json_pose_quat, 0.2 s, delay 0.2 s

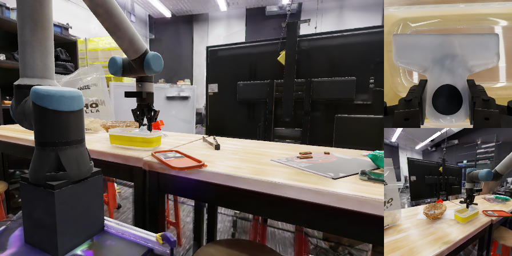R 419 48 84, 0 0 -100, -3 100 0, 31. Camera -383 -571 211, 89 44 -12, 44 -90 1
{"arm": {"position": [0.419, 0.048, 0.084], "rotation": [0.000, 0.013, -1.000, -0.001], "gripper": 0.031}}

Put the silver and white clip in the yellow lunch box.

{"arm": {"position": [0.417, 0.052, 0.033], "rotation": [0.001, 0.031, -1.000, -0.001], "gripper": 0.000}}
